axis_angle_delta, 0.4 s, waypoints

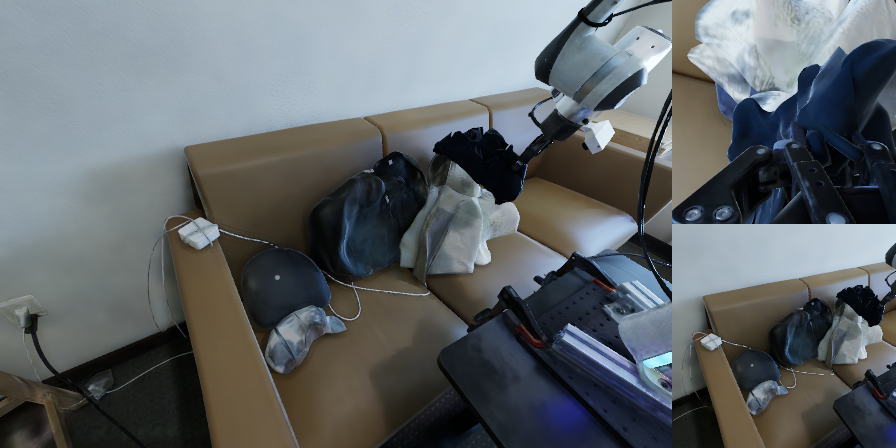R 466 -248 394, 28 2 -96, -25 97 -5, 33. Camera 96 576 760, 64 -38 -67, -46 -89 6

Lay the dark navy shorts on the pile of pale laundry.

position: -1.8 -1.4 -6.6; rotation: -0.46 0.89 0.02 7.3; gripper: 0.0
